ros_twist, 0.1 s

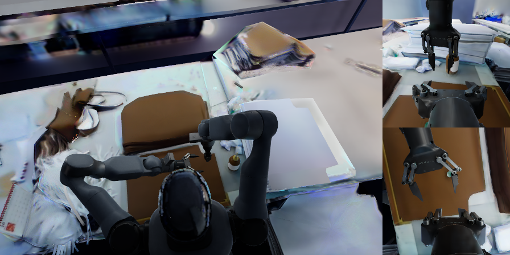R 431 -134 130, 1 -2 -100, 100 -7 1, 45. L 401 -97 120, 16 -87 -46, -98 -18 0, 93. Camera -139 -14 1284, 56 -4 -83, -10 -99 -3

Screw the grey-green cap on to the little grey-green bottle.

right_twist: {linear: {x: 0.003, y: 0.199, z: -0.121}, angular: {x: -0.03, y: 0.03, z: 1.43}}
right_gripper: {position: 0.044}
left_twist: {linear: {x: -0.012, y: 0.281, z: 0.044}, angular: {x: 0.00, y: 0.00, z: 0.00}}
left_gripper: {position: 0.094}
